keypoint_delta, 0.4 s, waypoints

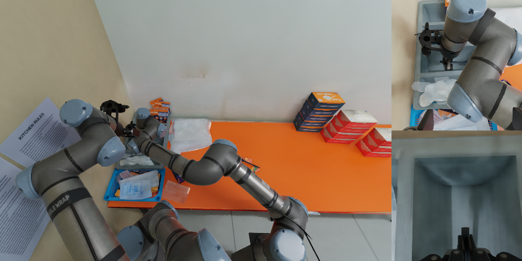R -368 915 664, -25 97 -1, 0 1 100, 8. L -305 567 460, 4 89 46, 100 -2 -4, 88. Camera 975, 0 75 66, 100 0 0

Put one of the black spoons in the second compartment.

R499511499500501489500500515
